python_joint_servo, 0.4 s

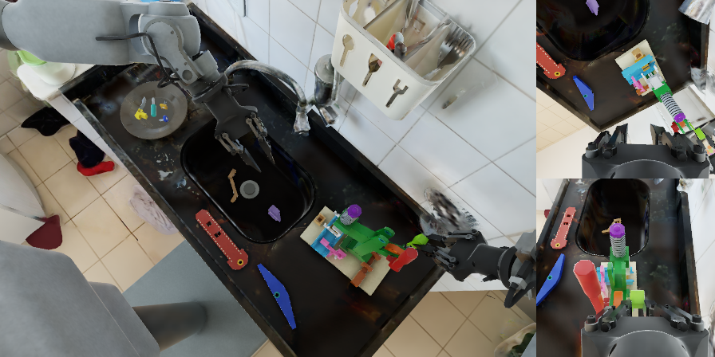R joints 60 56 -134 51 84 20 -81, 585 -292 424, -4 52 -86, 100 10 1, 17. L joints -40 -34 69 -101 136 -3 -57, 458 30 480, 3 -73 -68, 88 -31 37, 33. Camera 293 -157 1080, 23 25 -94, 73 -68 0
right.servo_j([1.050, 0.983, -2.340, 0.898, 1.473, 0.353, -1.420])
right.gripper.move(0.017)
left.servo_j([-0.697, -0.599, 1.213, -1.765, 2.378, -0.048, -0.987])
left.gripper.move(0.033)

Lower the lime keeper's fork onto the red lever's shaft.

right.servo_j([1.056, 0.974, -2.349, 0.923, 1.463, 0.360, -1.399])
right.gripper.move(0.000)
left.gripper.move(0.034)
